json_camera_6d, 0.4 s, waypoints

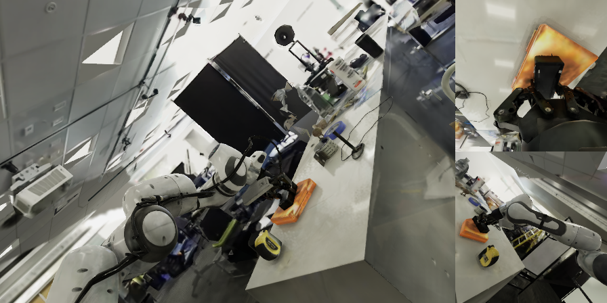R 231 166 1046, 81 49 32, -58 59 57, 49. Camera 405, -74 -66 -6
{"arm": {"position": [0.231, 0.166, 1.046], "rotation": [-0.090, 0.644, -0.760, -0.576, 0.589, 0.568], "gripper": 0.049}}

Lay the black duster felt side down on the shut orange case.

{"arm": {"position": [0.228, 0.165, 1.044], "rotation": [-0.098, 0.646, -0.757, -0.577, 0.583, 0.572], "gripper": 0.088}}
